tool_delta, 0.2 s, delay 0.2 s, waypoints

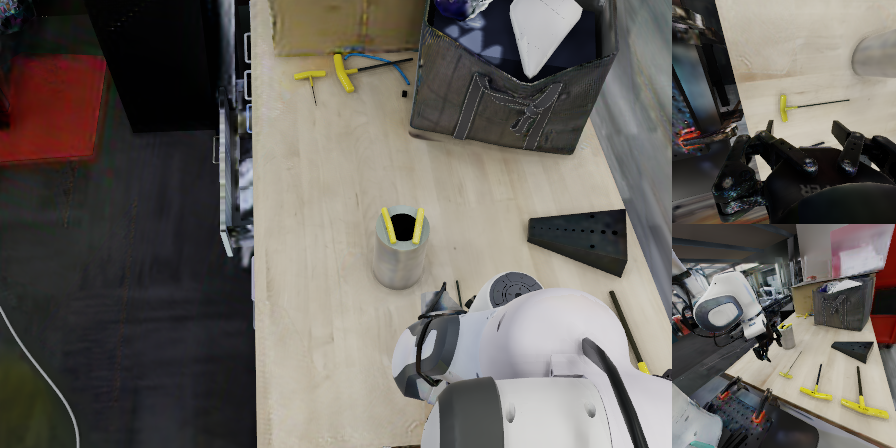R 224 1053 446, 3 98 21, 3 -21 98, 88. Camera 1197, -1 83 56, 100 1 0

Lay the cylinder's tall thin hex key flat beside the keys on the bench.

R503501502501500501500
